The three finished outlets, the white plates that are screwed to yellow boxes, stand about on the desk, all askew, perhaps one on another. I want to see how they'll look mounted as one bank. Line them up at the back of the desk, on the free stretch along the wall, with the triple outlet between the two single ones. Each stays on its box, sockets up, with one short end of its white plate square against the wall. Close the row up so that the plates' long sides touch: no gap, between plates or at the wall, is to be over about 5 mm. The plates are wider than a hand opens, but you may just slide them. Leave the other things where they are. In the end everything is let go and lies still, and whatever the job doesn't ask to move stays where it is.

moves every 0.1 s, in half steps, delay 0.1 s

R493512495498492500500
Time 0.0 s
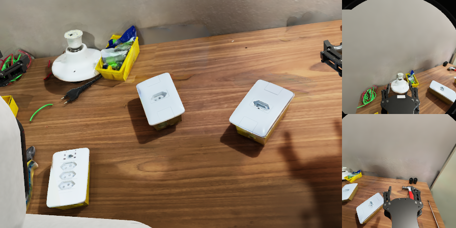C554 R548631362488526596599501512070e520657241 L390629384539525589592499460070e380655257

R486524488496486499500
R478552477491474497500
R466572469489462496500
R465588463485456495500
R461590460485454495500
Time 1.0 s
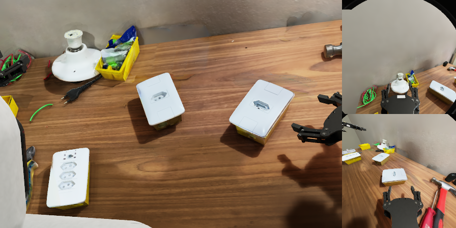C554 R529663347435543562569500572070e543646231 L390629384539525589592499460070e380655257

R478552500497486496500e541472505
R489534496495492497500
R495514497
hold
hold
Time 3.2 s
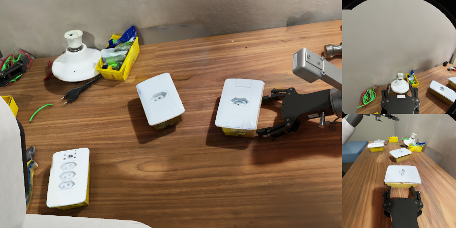C554 R510675359412546516518500598070e560627269 L390629384539525589592499460070e380655257

R508496513500484498500e515430562
R530496507499494494500e515448530
R545490500
R550486495
R546490496
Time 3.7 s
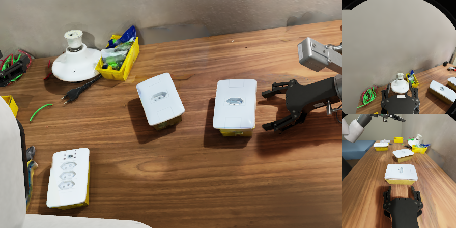C554 R515672359411544510511501599070e564613280 L390629384539525589592499460070e380655257

R536494498501500494500
R518496499
R508498501
hold
hold
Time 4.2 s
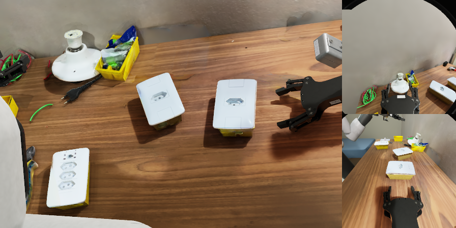C554 R520672359412547510511500599070e566607281 L390629384539525589592499460070e380655257

hold
hold
R492500491500508500500
R487498482500516500500
R479498459498528502500
R471498448499538504500
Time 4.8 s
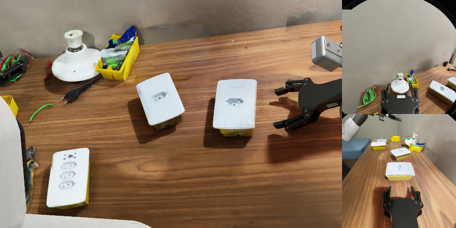C554 R517670358414546523525499597070e570604272 L390629384539525589592499460070e380655257

R467502441499544506500
R466502445499546506500
R465502449499546508500
R465502460502546510500
R463506462502546510500
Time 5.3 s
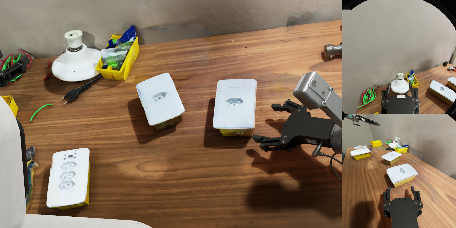C554 R510670349430540559564498577070e577596251 L390629384539525589592499460070e380655257

R462506466501546508500
R462506468501544506500
R460504470501544504500
R461504472499546504500
R457504473497546505500
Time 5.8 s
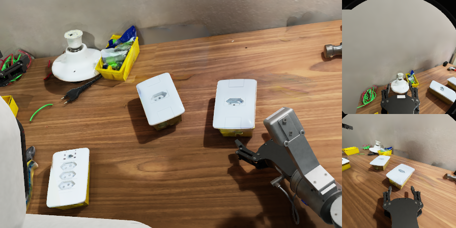C554 R505670345463535586592498540070e576599249 L390629384539525589592499460070e380655257

R457504475497546505500
R453500476497544505500
R453502478499544504500
R456500481503544506500e432630530
R462514492503532506500e434612505
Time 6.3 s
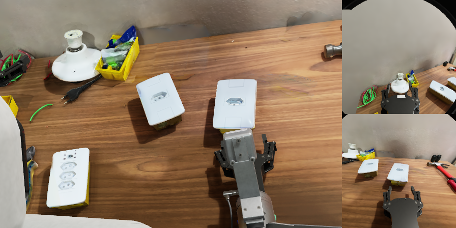C554 R498669342504533594600498496070e569617258 L390629384539525589592499460070e380655257

R478536500499522504500
R490528502498510500500
R496510499e488518488
Re496506489
hold
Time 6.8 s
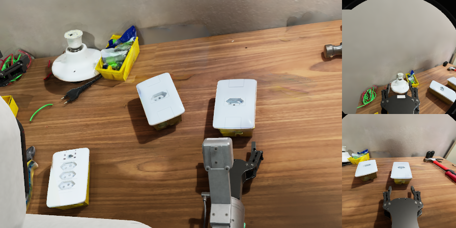C554 R495673342512533593599500487070e561631258 L390629384539525589592499460070e380655257

hold
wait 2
R503506508500502500500
R507510519500504500500
R508508525
R507502529500504500500e486520476
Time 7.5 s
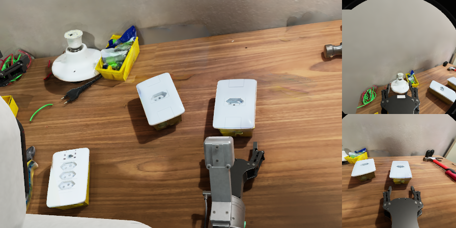C554 R496675343514534593599500486070e560632257 L390629384539525589592499460070e380655257

R507500529e484524468
R508506521
R506506523
R504502526
R503498518502500500469e491510485
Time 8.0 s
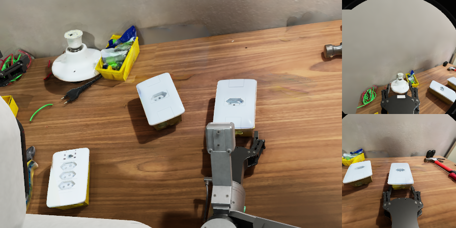C554 R497675350515535593599500484070e558635255 L390629384539525589592499460070e380655257

R501496508502500500469e493510481
R502504498498500502477
R502504498500500500477
R502504498500500500477
hold
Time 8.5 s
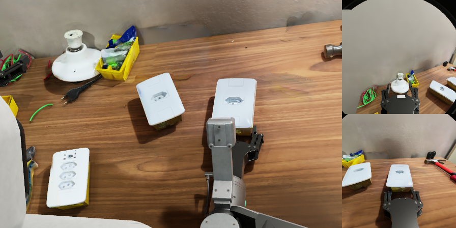C554 R498675352515533593599500484063e557636253 L390629384539525589592499460070e380655257

hold
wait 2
R501486506
R504470511
R521470559
R535474608504498499490e493506517
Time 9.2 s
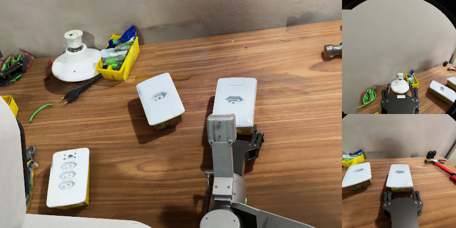C554 R498674355513537592599501486063e558636255 L390629384539525589592499460070e380655257

R547474630506492499490e496500521
R548482626504488501490
R547486618506484497490
R544486614506484497490
R531494586504492497490
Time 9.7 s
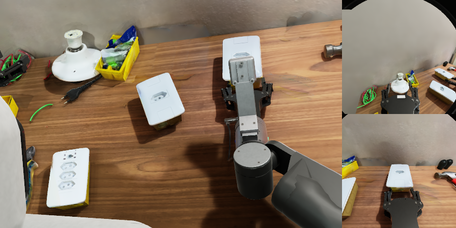C554 R506673382501536593600501498063e558634261 L390629384539525589592499460070e380655257

R521494561e478514524
R503494530e482516511
R502492512
R501494504
R501492504
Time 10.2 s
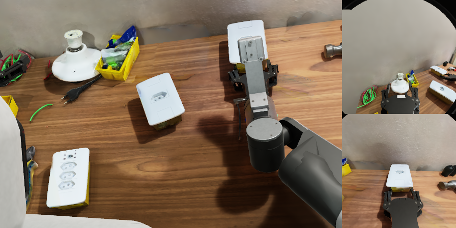C554 R510674391500535594600501500063e556635265 L390629384539525589592499460070e380655257

R501492504
R501492504
R498494502
R498494502
R500496502
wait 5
R500504510500502500508
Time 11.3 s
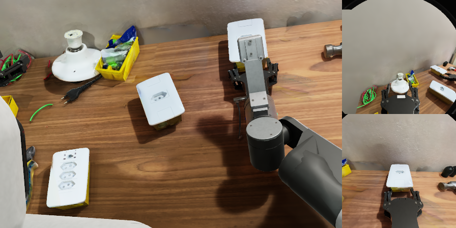C554 R510673392500534594600500500063e555635266 L390629384539525589592499460070e380655257

R501508518500504500500
R501510518
R501510516
R500506514
R500504514
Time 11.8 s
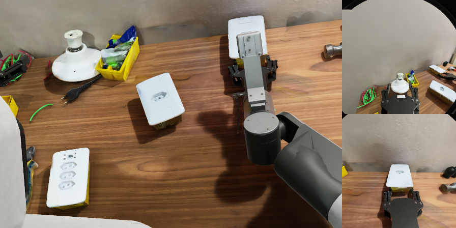C554 R510674396502534594600500498064e553636268 L390629384539525589592499460070e380655257

R500504510
R499504508
R499502508
R500500510
R502500510
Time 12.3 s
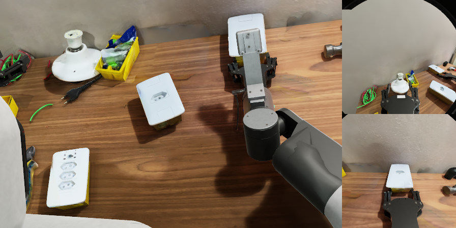C554 R510675398502534594600500498064e552637269 L390629384539525589592499460070e380655257

R501500508
R501500506500500500514
R501498504500500500506
R500500502500500500505
R500504500
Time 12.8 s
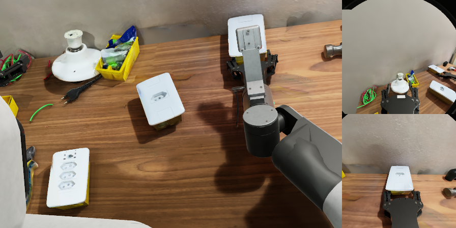C554 R510674399502534594600500498069e552637270 L390629384539525589592499460070e380655256

R500506498
R500504498
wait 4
R500502490 L501512484
R501502482 L505524469504500499500
R500498465 L509550437506498497500
R498496456 L511568415506496497500
R521474435502496500500 L512580396505496495500
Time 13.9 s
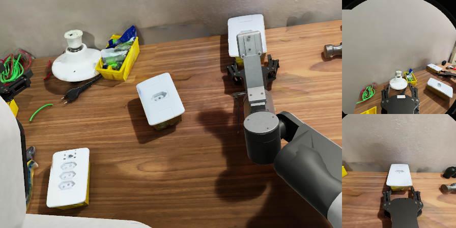C554 R510674393502534594600500498069e556633265 L391636373538520590592501461070e387652241

R545448421504490499500 L515582388505498495500e538428343
R574436422506488499500 L518578381503498495500e524406350
R583438427508486499500e574400412 L525576376502498498500
R570456445506488497500e551416432 L531556373501498496500
R548474459502492498500 L534542370501498496500e523376401
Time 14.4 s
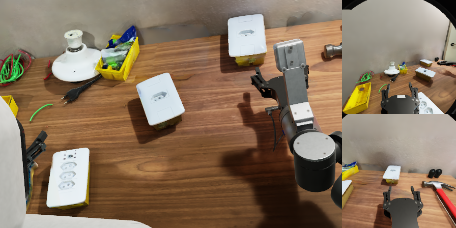C554 R525661376491529595600501509069e570619250 L397651344537511592593501462070e398631208

R521488480 L536532372502492498500e490356408
R507494493 L544536368498490498500
L548550380486480498500
L544560393478466500500e492374465
L546560429470466501500e489412482
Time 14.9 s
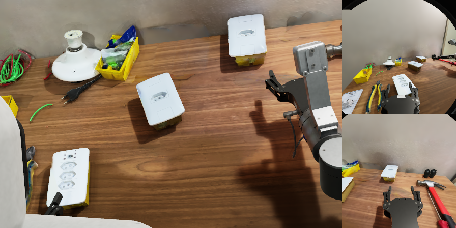C554 R528660374490529595599500510069e573612246 L406660315520514597598503480070e401603192

L548566459461470499500
L531550493473480499500
L518544509486488498500e487532504
L508524509496496499500e478530504
L511506504
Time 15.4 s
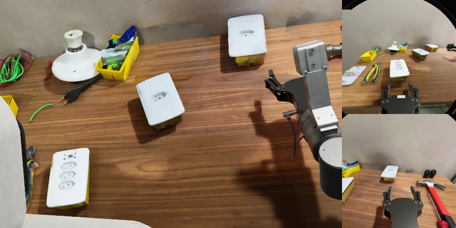C554 R527659374490529595599500511069e573612246 L412673312504534594600500495070e400597191

hold
hold
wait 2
L500502512
L498504525500498500500
L497504531e465540508
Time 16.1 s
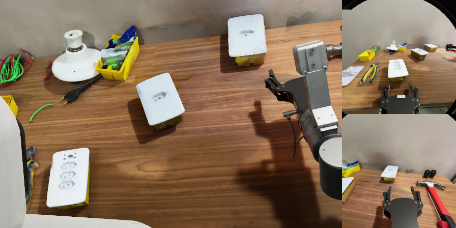C554 R527659374490529595599500511069e573612246 L413674314505535594600500495070e398600191

L500502533e449544511
L506498532
L503496530
L501496530e460536515
L499498531e447540519
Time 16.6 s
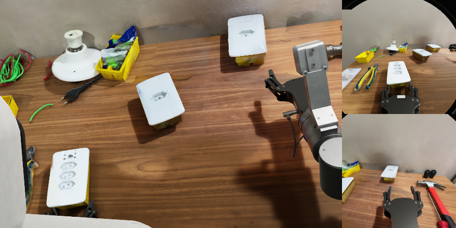C554 R527659374490529595599500511069e573612246 L412675320504535594600500496070e393608193

L505494519502502502469
L501494508502500500469
L500498502500500500476
L500498502500500500476
L500498500500500500476
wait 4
L501482508
L503464516
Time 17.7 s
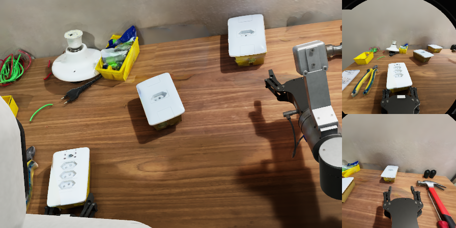C554 R527659374490529595599500511069e573612246 L413674323504535594600500496064e387615197

L511470563e481560532
L521488606502496500490e489616565
L529480631506496501490
L533478630
L546454610e527604599
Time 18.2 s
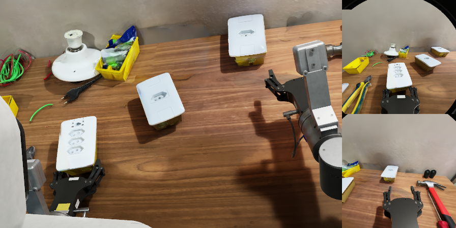C554 R527659374490529595599500511069e573612245 L417670346501536593600501498064e389633209

L559430591504496497490e523586599
L587422566506500497490
Re500502500 L561448536506502497490e516538558
Re500502500 L524482512e482518534
Re500502500 Le471510521
